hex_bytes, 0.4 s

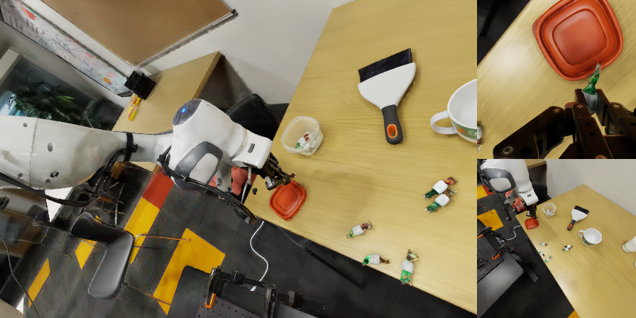R -314 531 386, -1 100 3, -14 -3 99, 15. Camera 631, -54 59 60, 74 67 0

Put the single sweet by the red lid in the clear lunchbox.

6E4A716FF7FB8085FAFFF
